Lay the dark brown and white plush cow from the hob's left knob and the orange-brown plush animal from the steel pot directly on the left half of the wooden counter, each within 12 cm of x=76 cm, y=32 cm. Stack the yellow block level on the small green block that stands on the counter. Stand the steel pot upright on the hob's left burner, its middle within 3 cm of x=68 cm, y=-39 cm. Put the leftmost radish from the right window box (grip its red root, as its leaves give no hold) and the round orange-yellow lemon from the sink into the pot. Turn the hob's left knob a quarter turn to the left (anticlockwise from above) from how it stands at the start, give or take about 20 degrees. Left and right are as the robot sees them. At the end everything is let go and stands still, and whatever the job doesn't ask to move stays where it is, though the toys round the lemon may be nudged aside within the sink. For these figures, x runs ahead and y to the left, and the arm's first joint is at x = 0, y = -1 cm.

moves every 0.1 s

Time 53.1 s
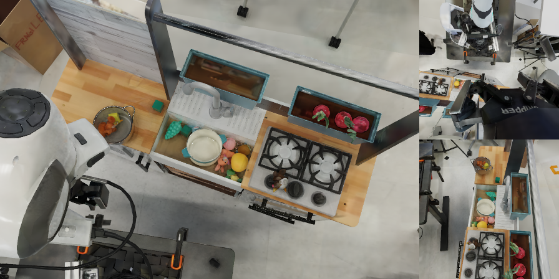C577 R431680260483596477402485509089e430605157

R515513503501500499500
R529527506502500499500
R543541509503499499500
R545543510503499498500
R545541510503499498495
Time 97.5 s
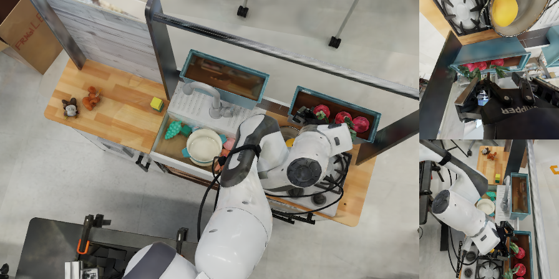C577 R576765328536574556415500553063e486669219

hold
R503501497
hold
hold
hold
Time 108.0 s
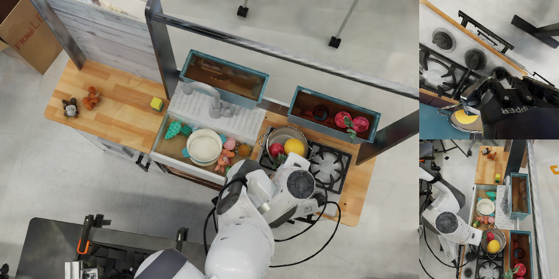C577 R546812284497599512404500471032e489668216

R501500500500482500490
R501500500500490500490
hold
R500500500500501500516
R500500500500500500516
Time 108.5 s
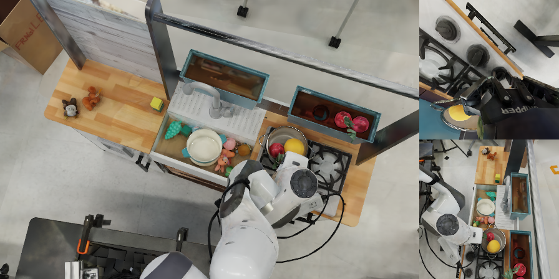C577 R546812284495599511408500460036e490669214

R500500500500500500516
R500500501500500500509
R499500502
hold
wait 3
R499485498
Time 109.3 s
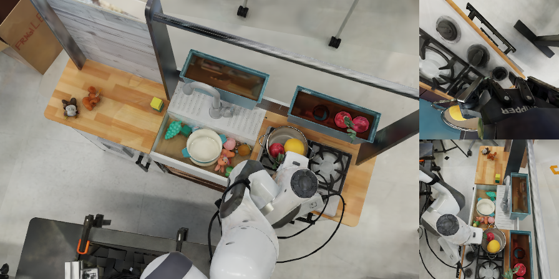C577 R546812284495599511408500460048e490669214

R499470497
R496454485
R493451474
R491457463
R490462461
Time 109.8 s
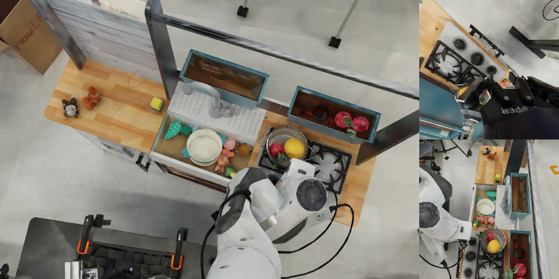C577 R545791275495599511408500460048e487649207

R491471467
R492476475
R495488489
R497497497
R499502501
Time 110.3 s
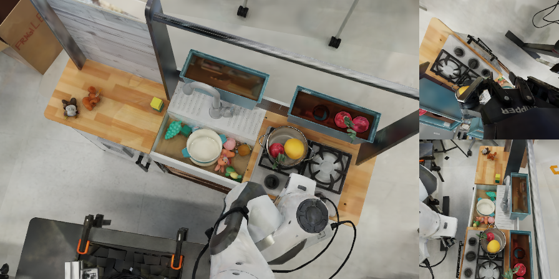C577 R542781264495599511408500460048e483637199

hold
hold
hold
hold
hold
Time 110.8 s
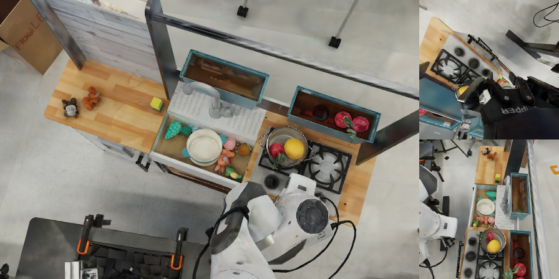C577 R542781264495599511408500460048e483638200

hold
hold
hold
hold
hold
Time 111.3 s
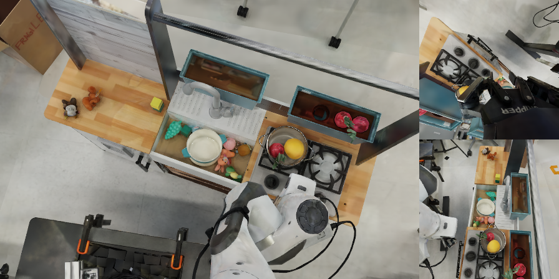C577 R542781264495599511408500460048e483637200

hold
hold
hold
hold
hold
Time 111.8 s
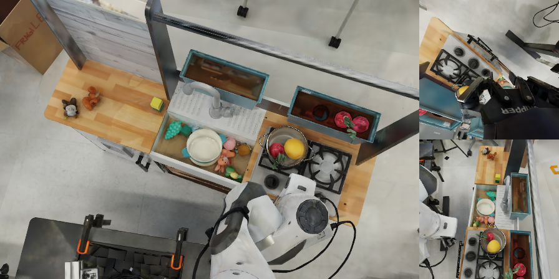C577 R542781264495599511408500460048e483637200

done
